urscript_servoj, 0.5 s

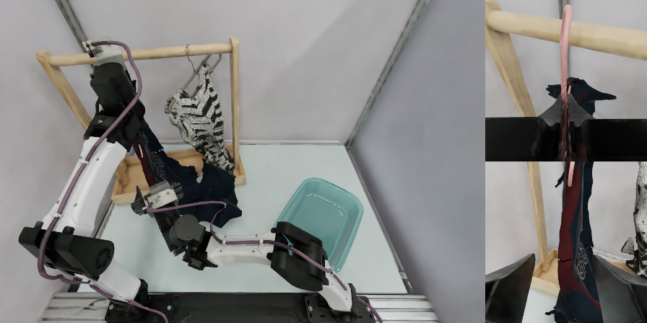R joints 76 124 91 61 40 -17, 250 250 330, 78 51 37, 56 -83 -3, 69. L joints -9 94 111 -8 -45 7, 459 362 520, 80 59 11, 60 -80 -1, 4. Camera -111 -7 825, 67 0 -74, 1 -100 0
servoj([1.3259, 2.1729, 1.5916, 1.0685, 0.6909, -0.2962]) # right
rq_move(53) # right
servoj([-0.1549, 1.6434, 1.9290, -0.1449, -0.7824, 0.1203]) # left
rq_move(245) # left

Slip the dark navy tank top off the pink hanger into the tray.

servoj([1.3235, 2.1672, 1.5980, 1.1121, 0.6542, -0.2670]) # right
rq_move(50) # right
rq_move(255) # left
